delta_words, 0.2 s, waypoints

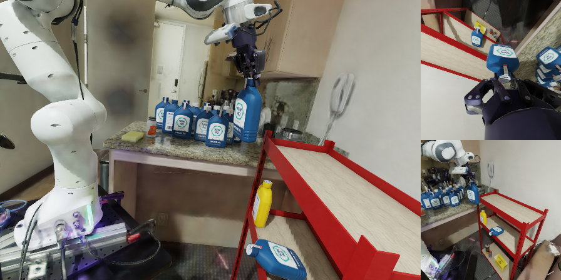R 135 -16 691, 43 89 17, -44 4 90, 37. Camera 342, 4 27 96, 99 -15 0

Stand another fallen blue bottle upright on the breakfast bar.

R left 21 down 8 away 39 ccw 8 close 37
